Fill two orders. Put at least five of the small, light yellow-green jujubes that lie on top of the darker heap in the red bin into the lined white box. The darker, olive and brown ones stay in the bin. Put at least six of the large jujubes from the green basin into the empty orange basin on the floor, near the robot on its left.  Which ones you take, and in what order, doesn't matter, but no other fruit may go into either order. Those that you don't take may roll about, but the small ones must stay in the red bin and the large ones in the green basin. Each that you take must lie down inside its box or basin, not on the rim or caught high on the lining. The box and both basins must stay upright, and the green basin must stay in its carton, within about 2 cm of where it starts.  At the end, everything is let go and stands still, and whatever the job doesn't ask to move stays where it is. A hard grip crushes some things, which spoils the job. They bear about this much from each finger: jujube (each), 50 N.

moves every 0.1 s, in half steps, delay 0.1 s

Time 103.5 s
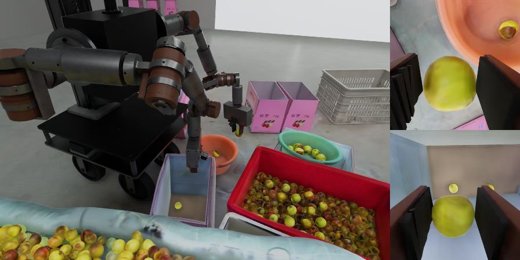C534 R496671430501600500490500400032e484540379 L552679506510599498432509573036e536634579 E500558

R490526502 L481518507504506498500
R490528502 L482520509502506499500
R490528502 L484520508501506497500
R490528502 L482520509504506498500
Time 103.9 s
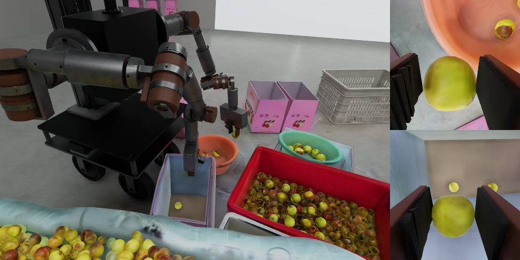C534 R494677430500600500490500400032e484544381 L549682507512599499436509576036e534635581 E500558

R492526502 L483518506504506498500
R494526501e504530498 L485520505504506498500
R496528502e503534496 L484522508504506498500
R494530505 L486522507503506496500
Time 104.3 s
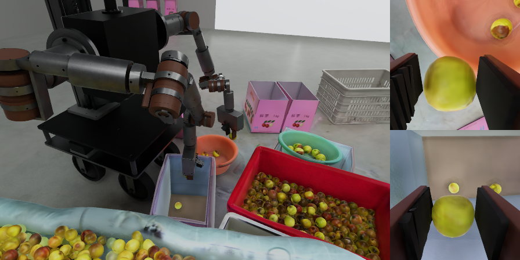C534 R492682431501600500491500400032e485549383 L545686509514599501439508579036e532637582 E500558

R494530501 L486522507503506496500e473516504
R496528500 L485522505504506498500e470518501
R496528502 L485522505
R496528502 L486522504502502499500
